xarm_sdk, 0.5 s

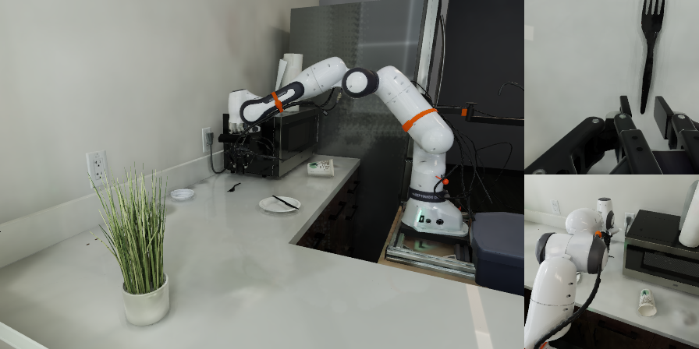R 726 143 72, 0 -4 -100, 97 26 -1, 28. Camera -31 1297 447, 47 -84 -27, -87 -49 0
arm.set_servo_cartesian([726.2, 143.1, 71.8, -179.3, 2.1, 105.0])
arm.set_gripper_position(267)

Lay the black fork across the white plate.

arm.set_servo_cartesian([735.8, 161.5, 71.7, -179.8, 0.2, 103.6])
arm.set_gripper_position(270)
